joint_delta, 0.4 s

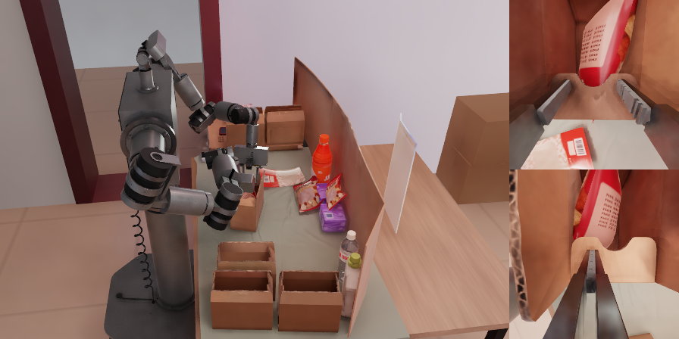R joints 151 -108 -8 72 55 -65 -156, 302 36 157, 11 32 -94, 95 -31 1, 0. L joints -118 -92 146 -88 -36 93 46, 368 156 155, -9 -29 -95, -95 31 0, 50. Camera 154 -1491 1347, 12 82 -56, 99 -14 0

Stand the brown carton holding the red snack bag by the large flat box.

R593509573488596455436500 L486454526355493640364501
